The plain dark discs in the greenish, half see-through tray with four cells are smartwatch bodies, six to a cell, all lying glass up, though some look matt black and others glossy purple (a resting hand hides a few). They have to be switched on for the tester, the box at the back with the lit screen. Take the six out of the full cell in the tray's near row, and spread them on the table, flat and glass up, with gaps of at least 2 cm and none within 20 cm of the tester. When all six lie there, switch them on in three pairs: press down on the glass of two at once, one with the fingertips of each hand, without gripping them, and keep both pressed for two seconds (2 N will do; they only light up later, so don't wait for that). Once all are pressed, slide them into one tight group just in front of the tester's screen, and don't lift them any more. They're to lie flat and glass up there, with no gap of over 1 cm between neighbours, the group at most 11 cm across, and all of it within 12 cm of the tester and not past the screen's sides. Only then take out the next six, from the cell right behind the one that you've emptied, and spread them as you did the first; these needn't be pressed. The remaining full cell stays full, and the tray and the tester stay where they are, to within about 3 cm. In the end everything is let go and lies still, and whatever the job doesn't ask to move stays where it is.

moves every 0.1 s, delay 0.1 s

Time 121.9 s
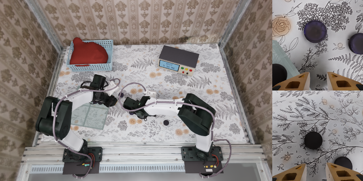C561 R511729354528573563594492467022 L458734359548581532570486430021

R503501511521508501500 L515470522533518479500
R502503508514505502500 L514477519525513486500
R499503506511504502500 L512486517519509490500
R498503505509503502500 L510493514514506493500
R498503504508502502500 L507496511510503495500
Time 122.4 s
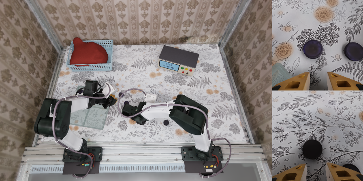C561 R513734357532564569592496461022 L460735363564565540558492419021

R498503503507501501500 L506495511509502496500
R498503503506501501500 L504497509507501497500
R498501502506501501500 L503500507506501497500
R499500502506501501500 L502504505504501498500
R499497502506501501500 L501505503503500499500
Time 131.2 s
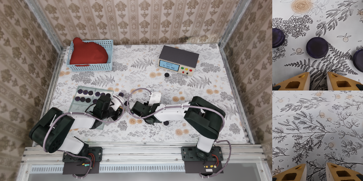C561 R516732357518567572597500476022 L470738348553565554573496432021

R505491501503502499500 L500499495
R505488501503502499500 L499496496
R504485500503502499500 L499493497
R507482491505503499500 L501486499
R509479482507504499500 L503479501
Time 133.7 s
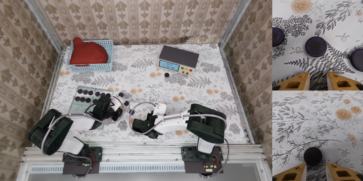C561 R522729343525558577595501469022 L471737348553564555574496433021

L503491505504500498500
L502495503
L501497502
L501497501
hold
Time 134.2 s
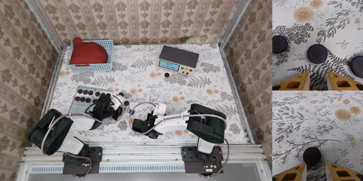C561 R523729343525558577595500469022 L472735349554562557574497433021

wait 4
R498501500 L500499501
R497502500499500501500 L501501502
R495505499498501501500 L502503503501501499500
R492508499497501501500 L503505505
R492510499497501502500 L502507505
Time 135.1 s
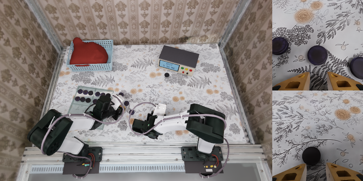C561 R523731343527558577595498469022 L472735350555560558574498433021

R490509499497501503500 L501511503
R489509500498500505500 L501509502
R488510500498500505500 L500508501
R488511500498500506500 L499507500
R488512500498500506500 L499507499
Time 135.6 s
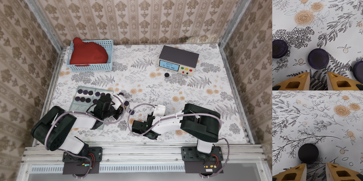C561 R524734343528558576595495469022 L473736351555559559574498433021

R489511500499500507500 L498508499
R490510500499500506500 L498509498
R491508500498500506500 L498508498
R492506500498501505500 L500505497
R493505499498501505500 L500502498
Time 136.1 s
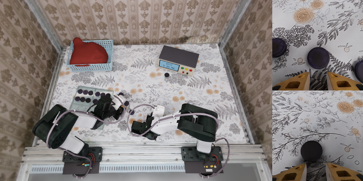C561 R522735343527558576595497469022 L473737351555560558574498433021

R493505499498501505500
R493505499498500505500
R493504500498500504500
R495503500499500503500
R497502500
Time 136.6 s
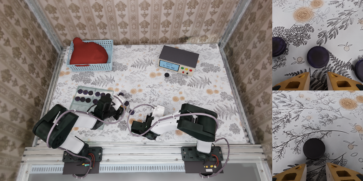C561 R521737343526561575595499468022 L473738351555560558574497433021

R498501501
hold
hold
hold
hold
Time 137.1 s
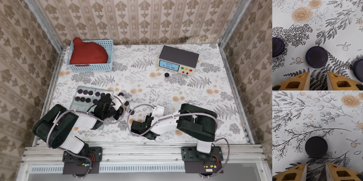C561 R521737343525561575595500468022 L473738350556560558573497432021

L501504502
L503507503
L508507507500501500500
L511507510
L515508514498502501500
L518509517497502502500
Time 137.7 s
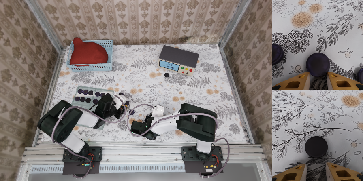C561 R521737343525561575595500468022 L475738354557557559573498431021

L521511517497503502500
L522512517497503503500
L524513515497503503500
L524515514496503503500
L523516514496503503500
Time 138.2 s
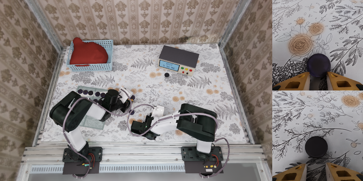C561 R521737343525561575595500468022 L485738364561553558570498429021

L522517514496503503500
L521519513495502504500
L522520512495501504500
L522523512494500505500
L521525512493500505500
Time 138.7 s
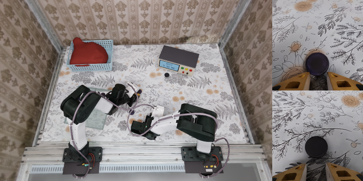C561 R521737343525561575595500469022 L494738373565550558568498426021

L520526513493499506500
L519527512492498506500
L518529511492497506500
L517530511492497506500
L517530512491496507500
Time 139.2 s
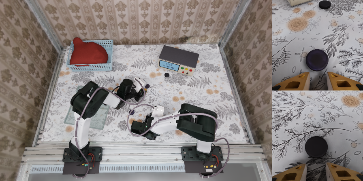C561 R521737343525561575595500469022 L507739383568545558565499424021

L517531513491496507500
L516532512490496508500
L515533512490496508500
L515534512489495508500
L516535512489495509500
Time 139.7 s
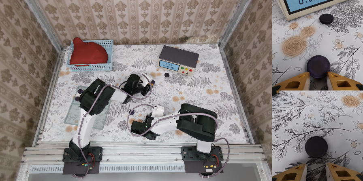C561 R521737343525561575595500469022 L516739391569543558565499424021

L516536511488495509500
L515537510488495509500
L514537510488495509500
L514537510488495509500
L511535507488496510500
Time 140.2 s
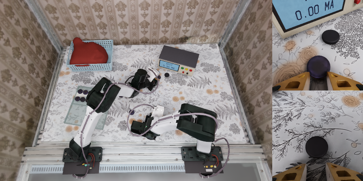C561 R521737343525561575595500469022 L527739401569542559565499424021

L508534504488496510500
L503533499488496510500
L501531497489496509500
L498526494490496509500
L496520493490496508500
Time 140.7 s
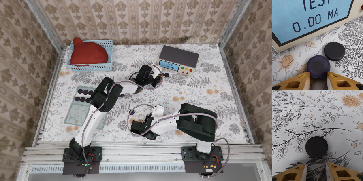C561 R521737343525561575595500469022 L530739404569545558565499424021

L496512493491496508500
L496504492491496507500
L495504492492496507500
L495505492492496507500
L496505492492496506500
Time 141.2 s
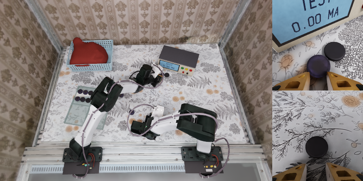C561 R521737343525561575595500469022 L530738404568547557565498424021

L496505492493496506500
L496505493493496506500
L496505493493496506500
L496505493493496506500
L496505494494497505500
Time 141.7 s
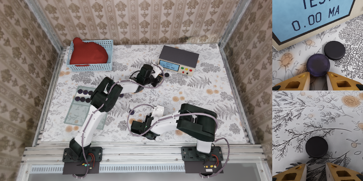C561 R521737343525561575595500469022 L530738404565550557567498426021

L497505495495499504500
L497505497497500502500
L498505498
L498504498
L498504498
